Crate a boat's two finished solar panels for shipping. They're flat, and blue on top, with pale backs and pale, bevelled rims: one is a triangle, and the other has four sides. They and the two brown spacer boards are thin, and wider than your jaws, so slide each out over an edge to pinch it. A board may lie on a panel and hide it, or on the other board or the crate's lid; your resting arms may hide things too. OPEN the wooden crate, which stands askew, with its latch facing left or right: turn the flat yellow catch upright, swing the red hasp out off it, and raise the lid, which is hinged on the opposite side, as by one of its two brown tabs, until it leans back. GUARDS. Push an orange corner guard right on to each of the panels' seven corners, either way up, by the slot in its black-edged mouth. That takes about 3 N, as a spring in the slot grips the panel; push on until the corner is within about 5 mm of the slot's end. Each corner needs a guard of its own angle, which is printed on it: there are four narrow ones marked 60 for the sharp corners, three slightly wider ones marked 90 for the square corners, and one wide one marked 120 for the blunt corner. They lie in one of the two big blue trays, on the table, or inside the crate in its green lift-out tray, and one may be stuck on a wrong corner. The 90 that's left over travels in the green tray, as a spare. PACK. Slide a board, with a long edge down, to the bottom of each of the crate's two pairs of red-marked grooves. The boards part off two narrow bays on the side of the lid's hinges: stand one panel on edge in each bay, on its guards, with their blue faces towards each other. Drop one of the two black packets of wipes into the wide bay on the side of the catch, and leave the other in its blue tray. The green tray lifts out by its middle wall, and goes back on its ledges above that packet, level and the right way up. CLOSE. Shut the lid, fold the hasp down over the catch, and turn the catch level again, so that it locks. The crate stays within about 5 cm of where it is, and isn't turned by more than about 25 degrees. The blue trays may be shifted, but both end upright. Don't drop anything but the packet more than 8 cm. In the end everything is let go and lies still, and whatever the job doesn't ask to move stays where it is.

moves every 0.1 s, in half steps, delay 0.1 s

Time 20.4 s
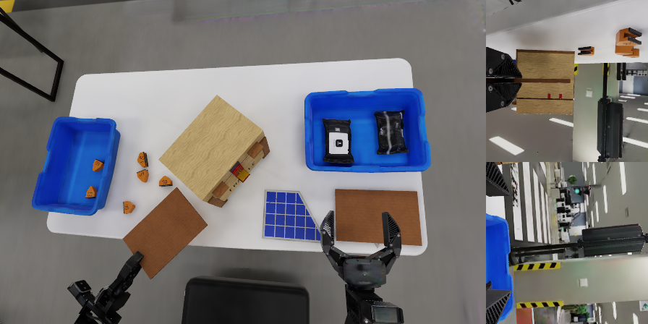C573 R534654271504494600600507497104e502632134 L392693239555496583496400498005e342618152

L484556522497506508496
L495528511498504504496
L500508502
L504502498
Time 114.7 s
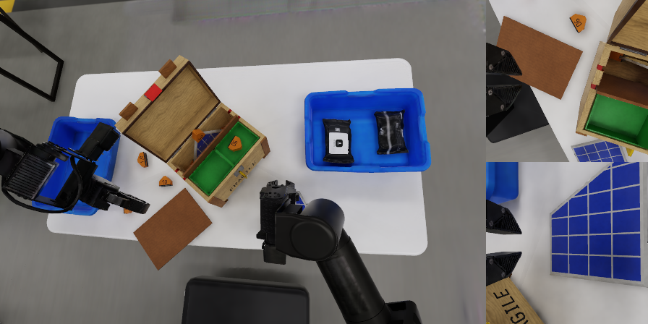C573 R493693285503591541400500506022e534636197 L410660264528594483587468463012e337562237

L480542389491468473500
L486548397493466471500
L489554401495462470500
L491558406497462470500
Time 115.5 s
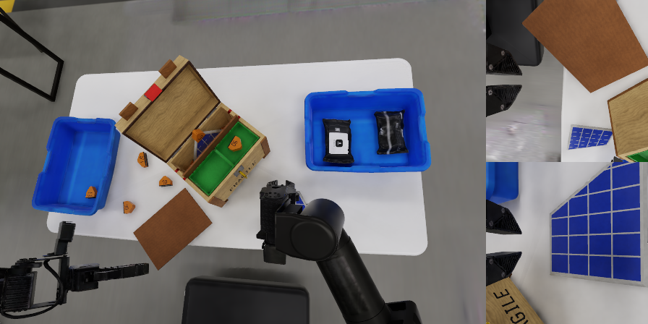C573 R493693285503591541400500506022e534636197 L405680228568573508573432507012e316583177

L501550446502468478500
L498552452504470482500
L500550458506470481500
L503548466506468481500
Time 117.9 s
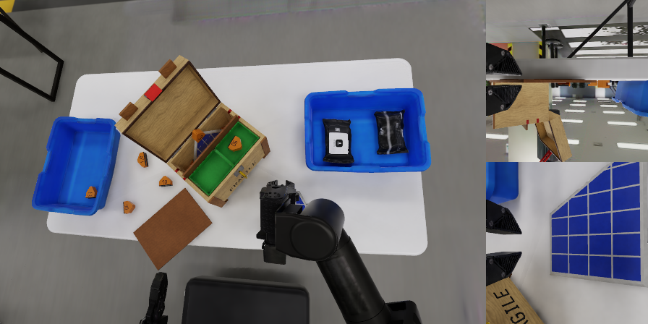C573 R493693285503591541400500506022e534636197 L400710222510500600500400500012e382629138

hold
hold
L502500524500498500512
L502500546500498500512
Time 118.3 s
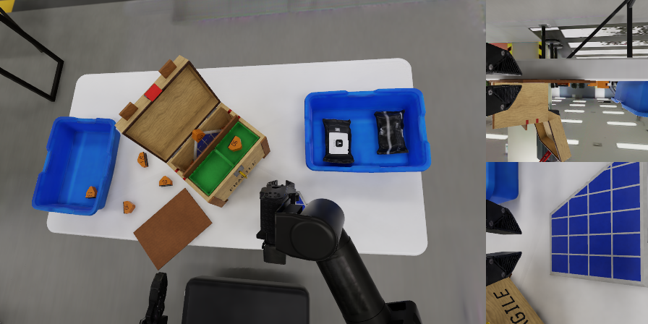C573 R493693285503591541400500506022e534636197 L400710223509500600500400500013e382630138

L504494560502498498509
L505494558e476514524
L503496534e476510518
L507496513
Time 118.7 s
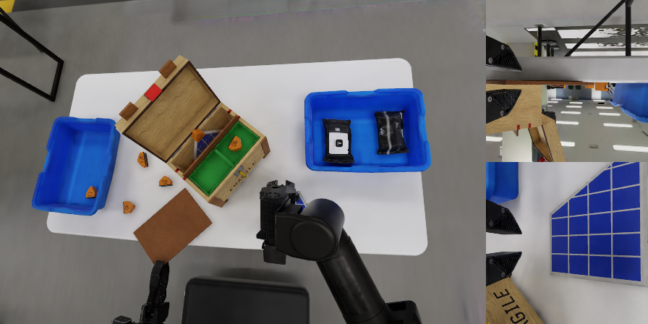C573 R493693285503591541400500506022e534636197 L400710233508500600500400500023e380632141

hold
hold
hold
L500498500500500500477
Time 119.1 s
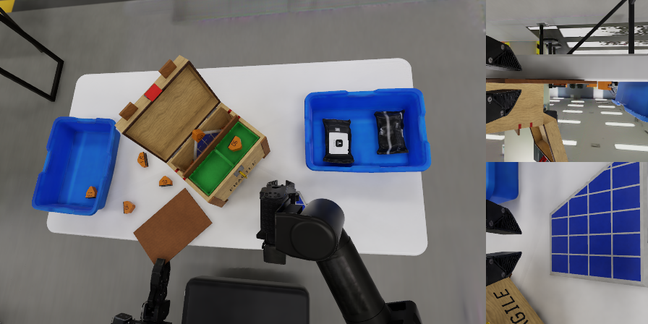C573 R493693285503591541400500506022e534636197 L401710233508500600500400500023e379632142

L500498500500500500477
L500500500500500500486
hold
hold
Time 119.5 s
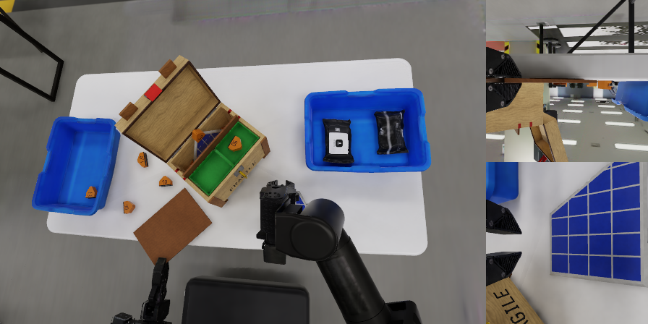C573 R493693285503591541400500506022e534636197 L401710234508500600500400500005e379632142

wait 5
L500474498500502502496
L500448496
L494422499512508519496
L488410505523514534496e447472487
L481408512528518544496e438478500
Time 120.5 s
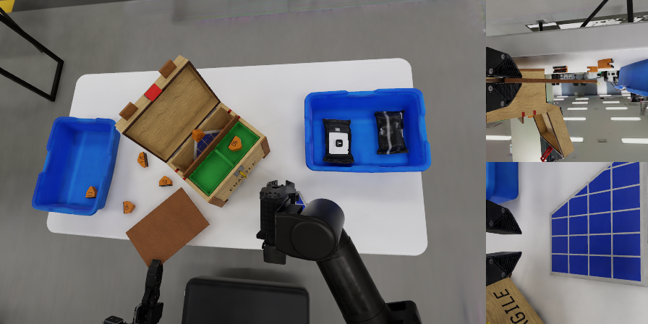C573 R493693285503591541400500506022e534636197 L399699233511497599509401495005e374627137

L489408513530522545496
L487412513530520545496
L483414516530520545496
L486414517530520545496
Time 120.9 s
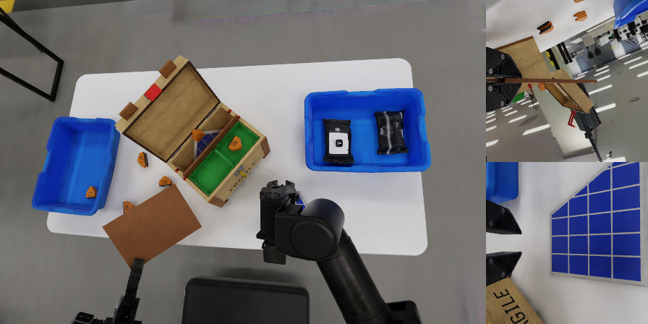C573 R493693285503591541400500506022e534636197 L396681236529483594539412472005e363623137

L488414519532520545496
L492414519532520545496
L492416521532520545496
L496416522534520543496
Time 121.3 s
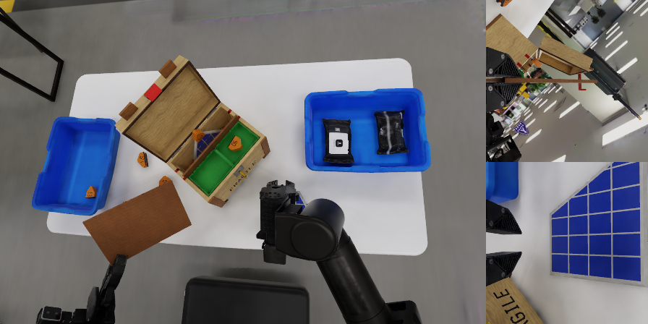C573 R493693285503591541400500506022e534636197 L393664240549476584558438448005e352617140

L498418526536520543496e456476520
L505422528536522543496e458478524
L507424529536522543496
L513428533538522543496
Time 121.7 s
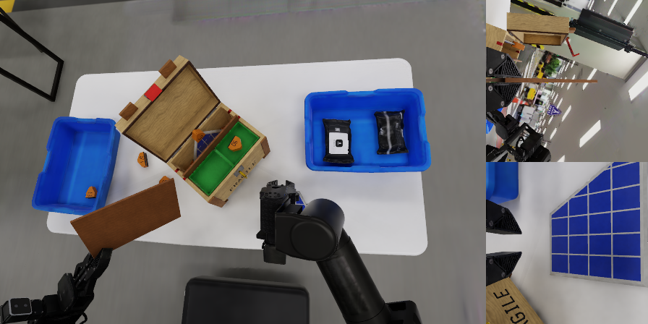C573 R493693285503591541400500506022e534636197 L393649245568475569563472428005e342613145

L519434534538522543496
L523444536538522541496
L527452536538524541496
L525460532536524543496
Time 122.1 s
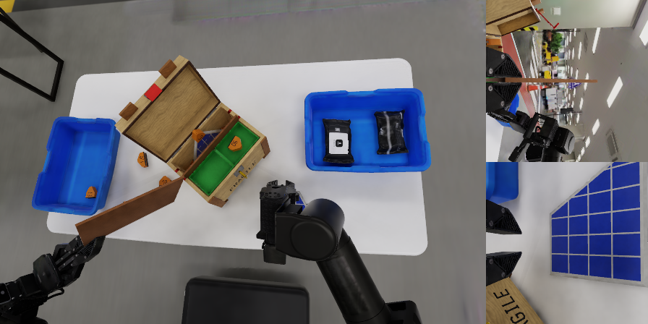C573 R493693285503591541400500506022e534636197 L397638252584483551553511416005e333609154

L523464530536524543496
L521470526536522543496
L520472522536522545496
L518474518534520545496
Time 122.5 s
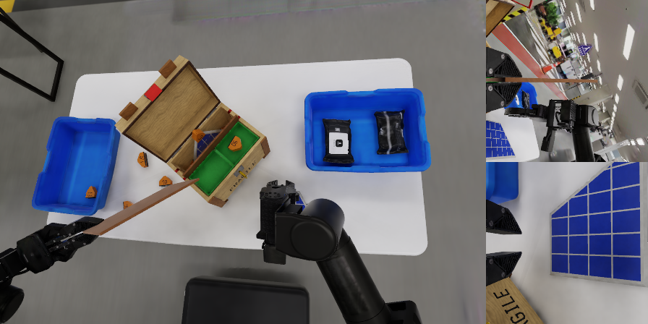C573 R493693285503591541400500506022e534636197 L402632257594501534530545416005e327606164

L516474517534520545496
L515478515536520545496
L515478515536520545496
L518480516536520543496
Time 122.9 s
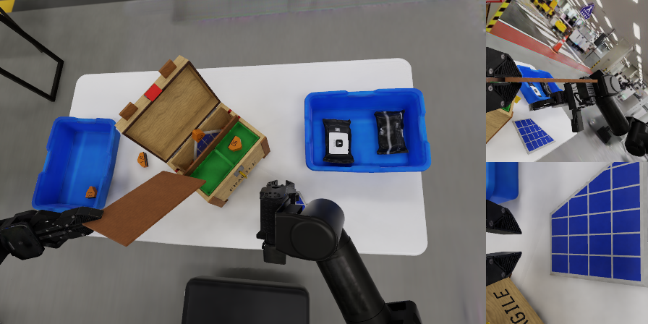C573 R493693285503591541400500506022e534636197 L404628261594525524500569428005e322601172

L518480516538522543496
L520482516538522543496
L524482518540522540496
L526484520540524538496
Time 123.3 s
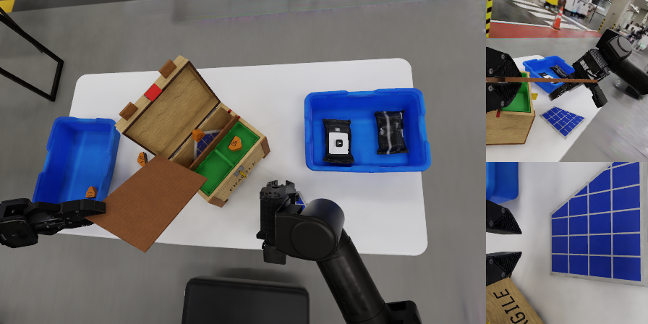C573 R493693285503591541400500506022e534636197 L408625264586547520468580450005e319596181

L526484522542526538496
L528488523542526538496
L528490523542526536496
L528492525542526536496
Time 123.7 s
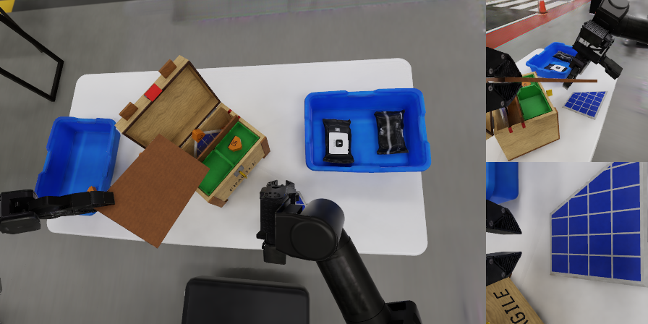C573 R493693285503591541400500506022e534636197 L413623269575563522440578482005e316583194

L529494527540526536496
L529498529539528534496
L527502532541528534496
L526506538541528534496
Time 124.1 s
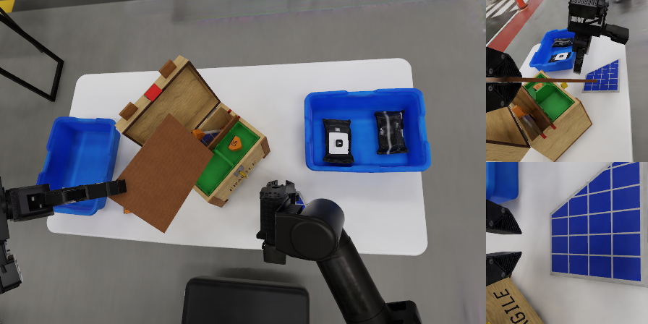C573 R493693285503591541400500506022e534636197 L419622276563572529423561515005e318563206

L530510537541530534496
L526516546541530534496
L527520550539530532496
L524528560537528531496
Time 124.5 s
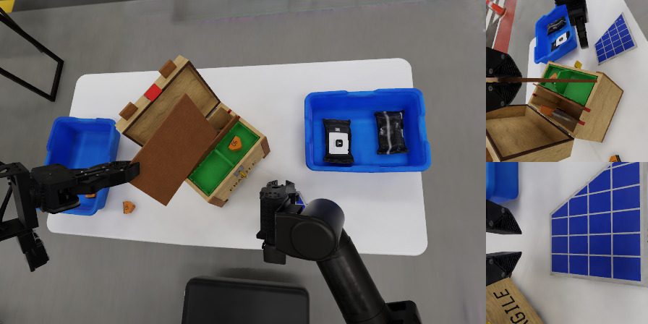C573 R493693285503591541400500506022e534636197 L424624286552576540417532547005e327547218

L520534566537528529496
L513534557530522523496
L508530545522516518496
L504516524511508509496
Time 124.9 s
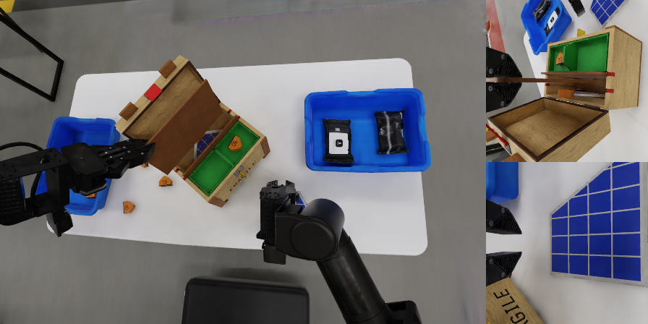C573 R493693285503591541400500506022e534636197 L427630298545574549424503565005e336542229

L503504506
L502498502
L502498502
L502498502
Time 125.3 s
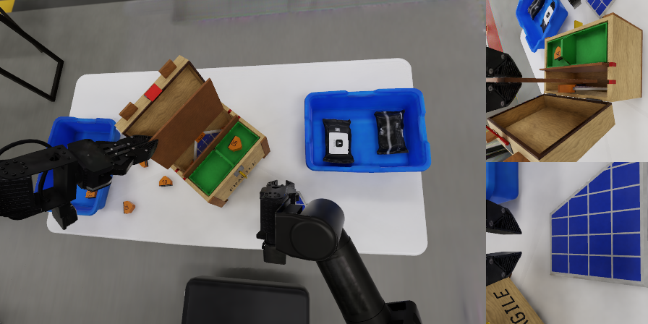C573 R493693285503591541400500506022e534636197 L428632300544574550425500566005e338542231

hold
hold
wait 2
L500518500
L500538498
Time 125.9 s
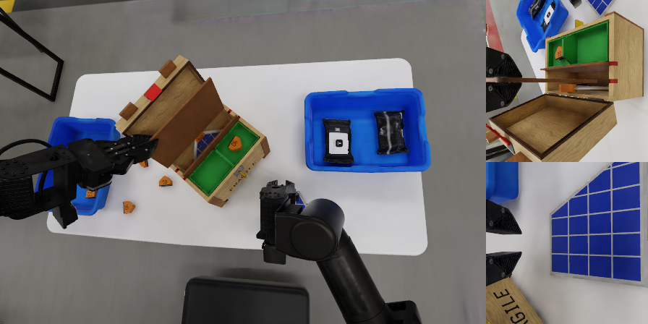C573 R493693285503591541400500506022e534636197 L428632301545574551425499566005e338542231

L497552494498500498496
L497554494
L498542496
L498530500
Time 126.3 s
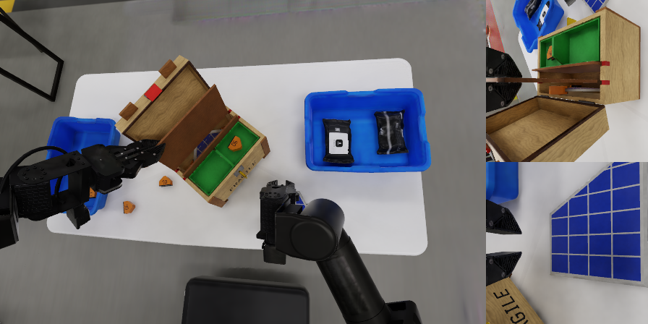C573 R493693285503591541400500506022e534636197 L428641300546573551425501567005e338546234

L500516504
L501510506
L505504506
L506502501
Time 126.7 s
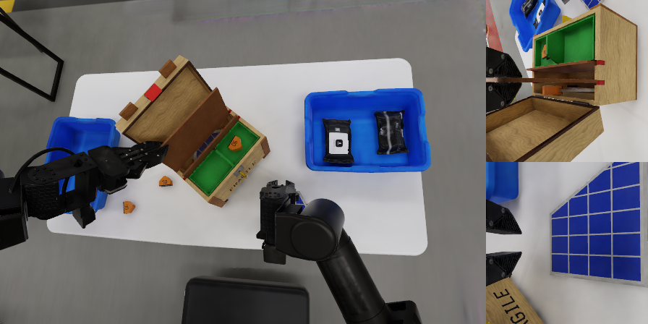C573 R493693285503591541400500506022e534636197 L429644301545573550425501567005e339548236

L502500504
L501498506
L499498510
L499498512
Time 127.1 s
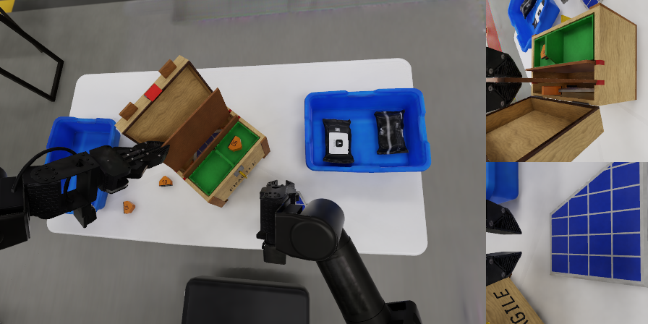C573 R493693285503591541400500506022e534636197 L429644301545574550426500567005e340548236

L503500508
L505504506
L504506504
L504506500500496500496
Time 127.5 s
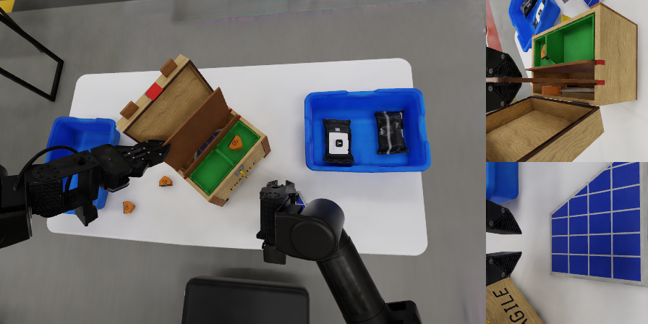C573 R493693285503591541400500506022e534636197 L429644302546573550426500567005e340548237

L500506502
L496506502500500500496
L494508505
L492508505498504500496
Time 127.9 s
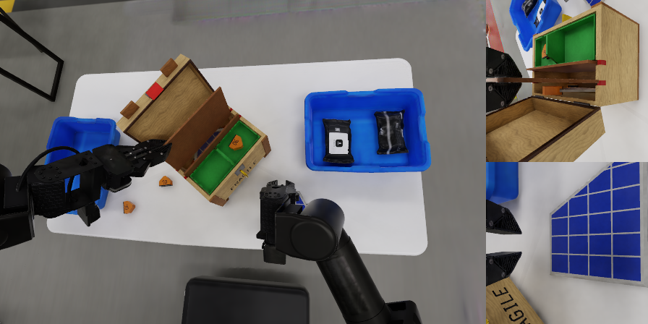C573 R493693285503591541400500506022e534636197 L430644302546573551425500566005e340548237

L494512501500500500496
L494514497
L494514497
L492514497
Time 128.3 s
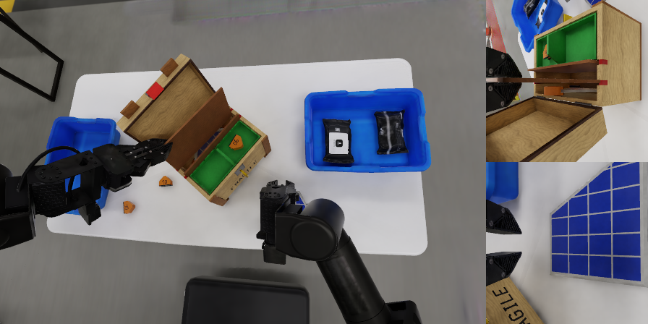C573 R493693285503591541400500506022e534636197 L430644302547572552426500567005e340549237

L492514497
L492514497
L492512497
L492512497
L492514497
L492514497
L492512497
L492512497
L492514497
L492512497
L492512497
L491504495
L489496493
L489486491
L493478495
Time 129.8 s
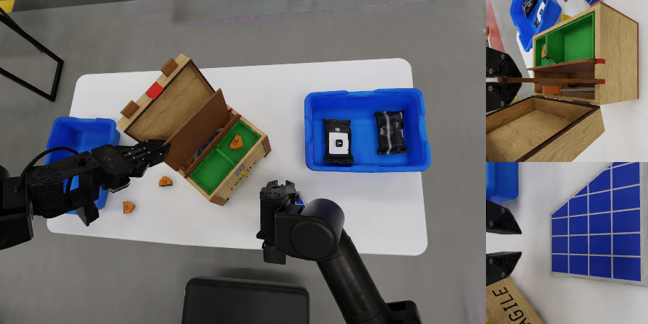C573 R493693285503591541400500506022e534636197 L429644302546573551426500567005e339548236

L493474495
L493474493
L495484494
L500494496
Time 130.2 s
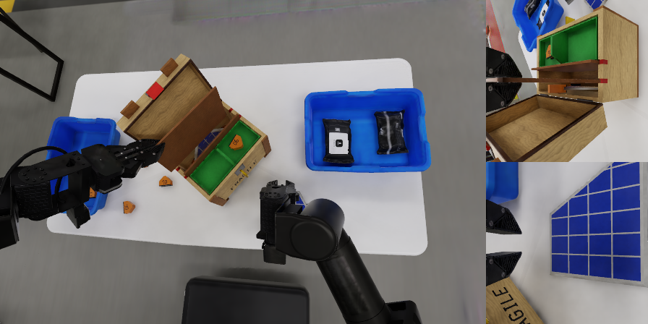C573 R493693285503591541400500506022e534636197 L428639301546573552426499567005e338546233

hold
hold
hold
hold
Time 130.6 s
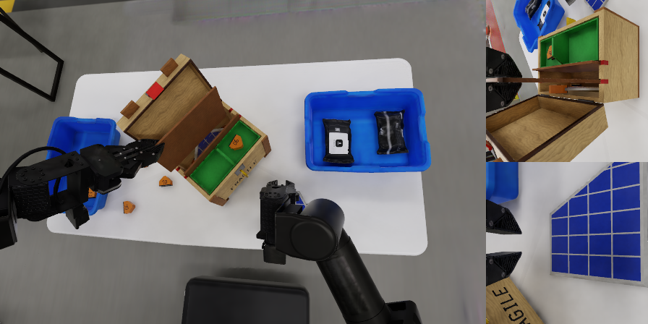C573 R493693285503591541400500506022e534636197 L428639300546573551426500567005e337546233

hold
hold
L503508506504500496496
L507516511509500491496
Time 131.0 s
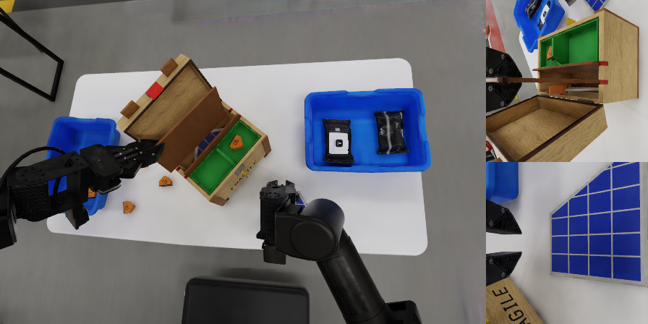C573 R493693285503591541400500506022e534636197 L428639301546572552425500567005e337547233

L505528506506500495496
L502530498
L504516504
L503508508
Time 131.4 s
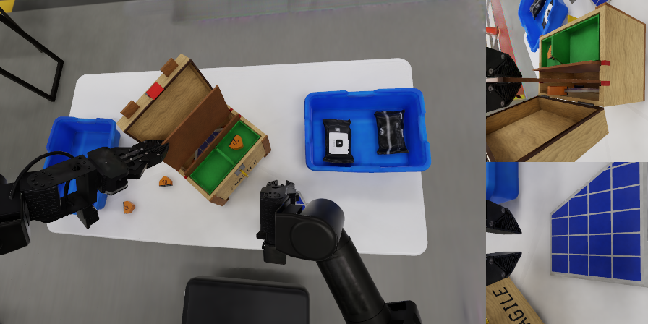C573 R493693285503591541400500506022e534636197 L429643301548569554425501566005e337550235

L501502510
L501500508
L501500508
L499500508
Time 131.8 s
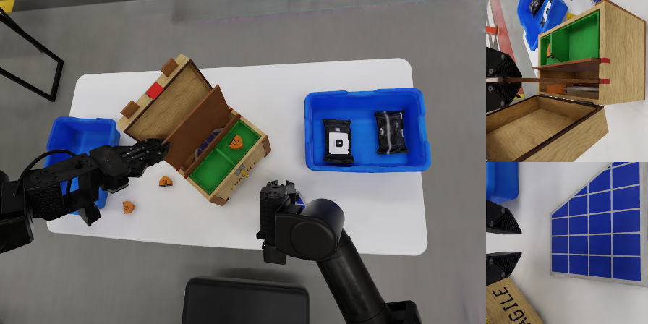C573 R493693285503591541400500506022e534636197 L429644303548569554425501566005e338550235

L500498504
L504500502
L506500501
L508500499
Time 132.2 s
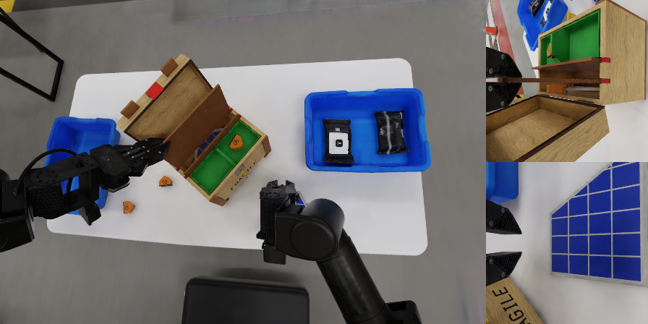C573 R493693285503591541400500506022e534636197 L430644303548569554425500566005e338550236

L508500497
L508500497
L504504502
L501508506
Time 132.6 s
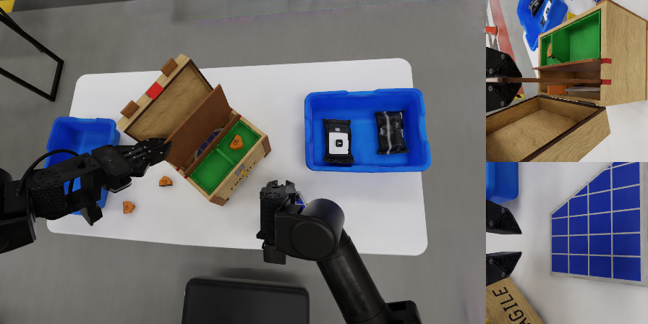C573 R493693285503591541400500506022e534636197 L430644303548569554425500566005e339550236

L501506506
L501502506502504500496
L499500506
L499500506
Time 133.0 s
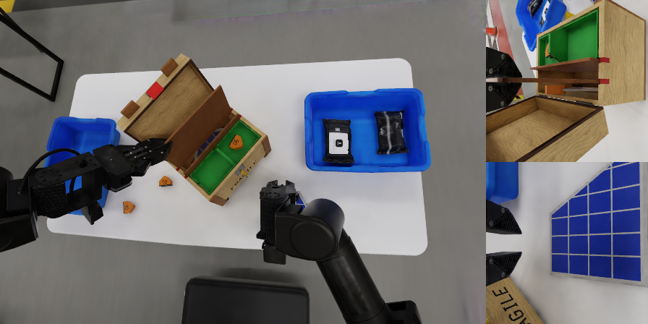C573 R493693285503591541400500506022e534636197 L430645303548569553426500567005e339551237

L502500504
L504500502
L504500502502498500496
L506500501
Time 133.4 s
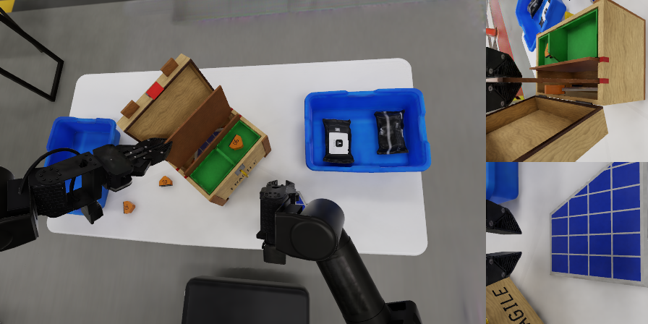C573 R493693285503591541400500506022e534636197 L430645303548569553426500567005e339551237

L508498499502498500496
L508498499500496500496
L504500502502500498496
L498504504
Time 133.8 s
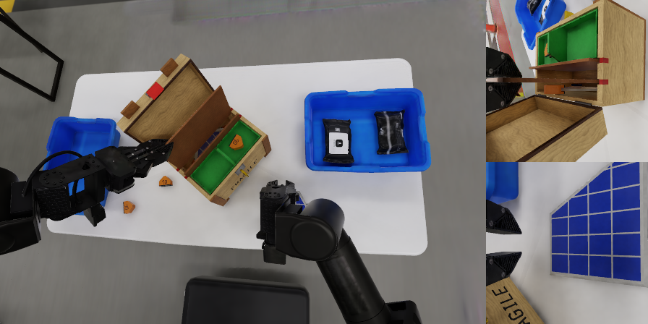C573 R493693285503591541400500506022e534636197 L431646303547569555424500565005e339551237

L498504504
hold
hold
hold
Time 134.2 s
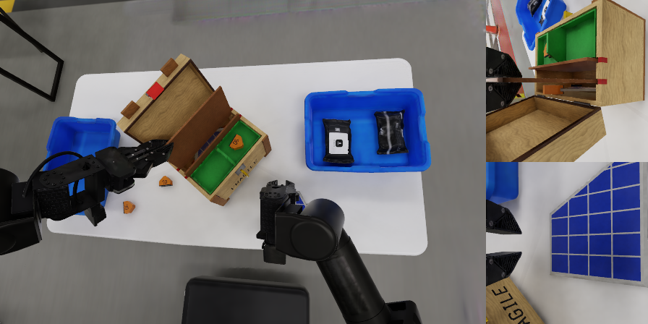C573 R493693285503591541400500506022e534636197 L430646303548569554425500566005e339552237

hold
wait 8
L498510500502502498496
L498524498504502498496
L496534496504500498496
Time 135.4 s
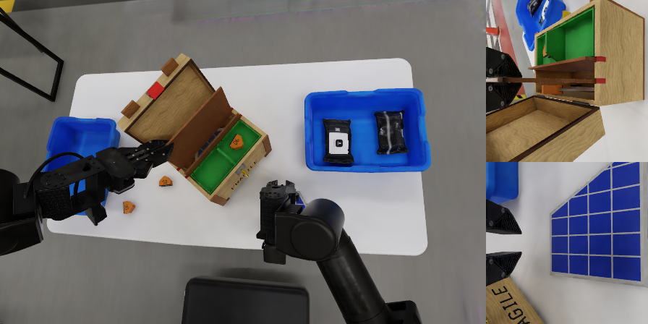C573 R493693285503591541400500506022e534636197 L430648303549568555425500567005e338553237

L495538494504500498496
L496542496
L496548496
L498552496
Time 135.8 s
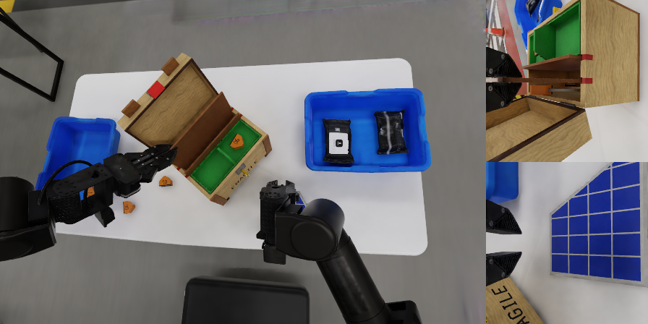C573 R493693285503591541400500506022e534636197 L430655303550565556425500567005e338559239

L498552496
L498552496
L498552496
L498550496
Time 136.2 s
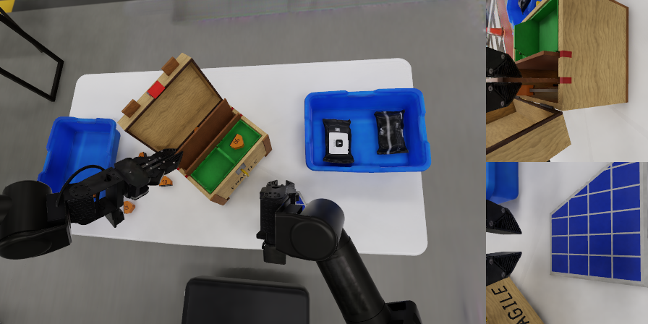C573 R493693285503591541400500506022e534636197 L430664303550565557425500567005e341564242

L498548496
L498544496
L498540496
L498524496
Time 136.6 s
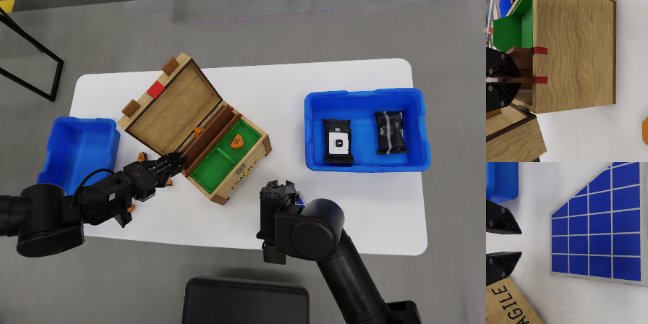C573 R493693285503591541400500506022e534636197 L430673303550565557425500567005e343569244

L498512496
L498506496
L498506496
L498506496
L498506496
L498506496
L498504498
L498504498
L498504498
L498504498
L498502498
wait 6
R498520504500500500528 L498502498498500500514
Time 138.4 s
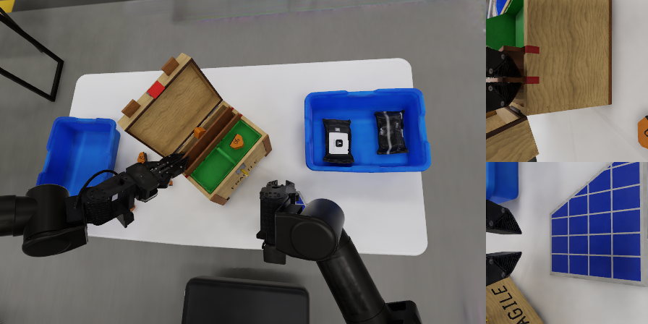C573 R493693285503591541400500506022e534636197 L430674302550565556426499567005e343571245

R497538508500500500528 L498502498498500500507
R495556511498498500521
R493564515498498500507 L507492505
R497556514 L493474493
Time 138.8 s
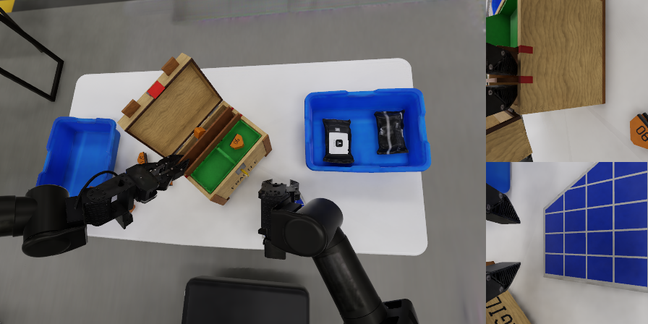C573 R492701288502591541400500506049e533637198 L429676302550567556426499567012e343570244

R497544512 L480458478
R499530508 L459442468497506508500
R498524502 L446430461494512517500
R499514494 L437434468488516525500
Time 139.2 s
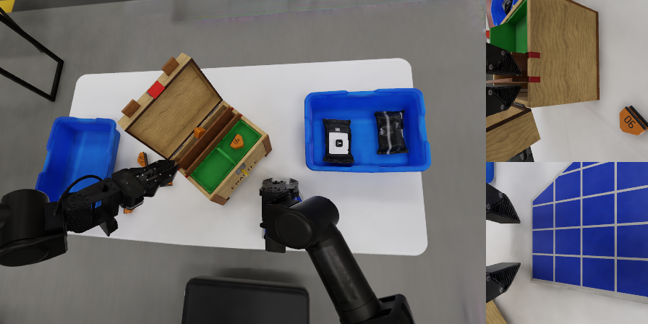C573 R492709290502591541400500506049e531637200 L422668295548571552428498569012e337563238

R499504488 L431454468481522534500
R495502472500494500500 L425468475481524538500
R496502462500490500500 L424480477483524538500
R491504449500484500500 L419502473482524540500
